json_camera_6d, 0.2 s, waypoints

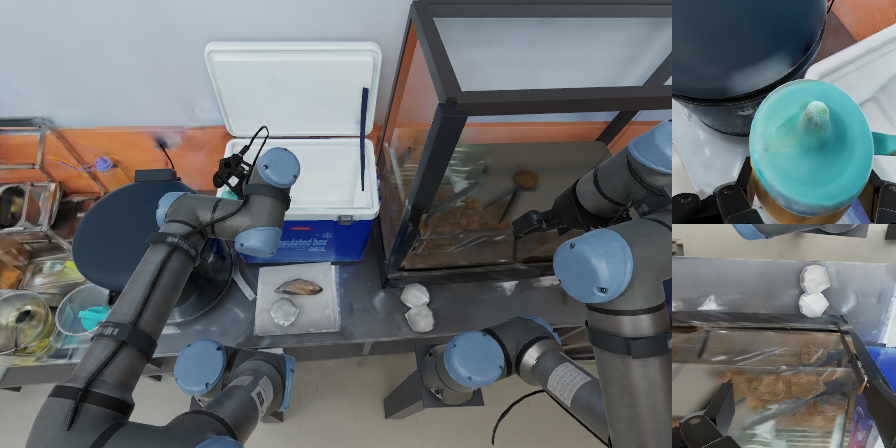R 404 20 713, -3 37 93, -99 10 -8, 87. L -241 -34 902, -46 22 86, 47 -76 45, 65. Camera 1234, 2 -54 -84
{"right": {"position": [0.404, 0.020, 0.713], "rotation": [0.122, 0.922, -0.368, -0.992, 0.101, -0.077], "gripper": 0.087}, "left": {"position": [-0.241, -0.034, 0.902], "rotation": [-0.753, -0.611, -0.245, 0.469, -0.759, 0.451], "gripper": 0.065}}

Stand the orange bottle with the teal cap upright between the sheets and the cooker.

{"right": {"position": [0.404, 0.020, 0.713], "rotation": [0.121, 0.922, -0.368, -0.992, 0.100, -0.077], "gripper": 0.087}, "left": {"position": [-0.264, 0.006, 0.959], "rotation": [-0.845, -0.421, -0.331, 0.213, -0.831, 0.514], "gripper": 0.024}}
